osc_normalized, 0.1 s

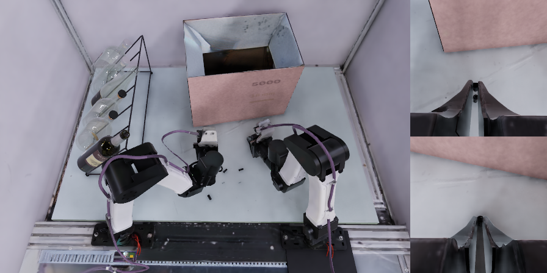R 362 -127 22, 87 43 -22, 44 -90 0, 8. L 322 32 76, 99 0 -16, 1 -100 4, 6. Camera -183 9 954, 51 3 -86, 2 -100 -3

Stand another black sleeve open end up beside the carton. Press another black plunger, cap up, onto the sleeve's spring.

[0.000, 0.000, 0.000, 0.000, 0.000, 0.000, 1.00, 0.000, 0.000, -0.003, 0.004, 0.008, 0.000, 0.99]
